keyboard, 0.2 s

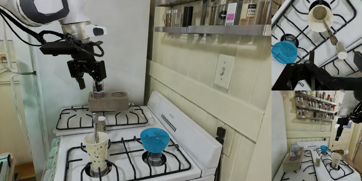R -148 204 594, 15 99 8, -88 9 47, 72. Camera 511, 1 32 95, 100 -4 0

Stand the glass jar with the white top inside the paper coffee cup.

> f16 w21 k1 q5 j1
